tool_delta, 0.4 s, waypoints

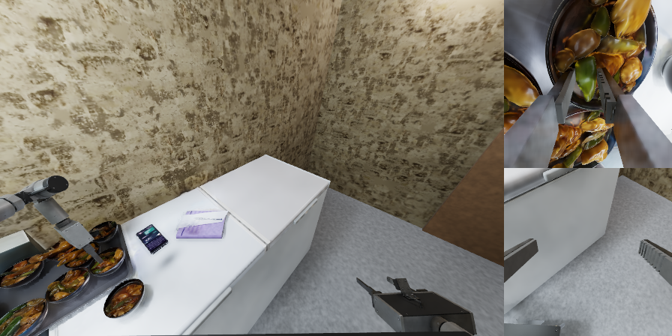R 387 576 257, -3 64 77, 100 0 4, 92. L -589 615 353, 33 93 -16, 83 -37 -41, 20. Base. Camera 679, 0 52 86, 100 1 0

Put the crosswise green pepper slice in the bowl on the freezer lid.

R500500500500500500500 L500500500501500500497
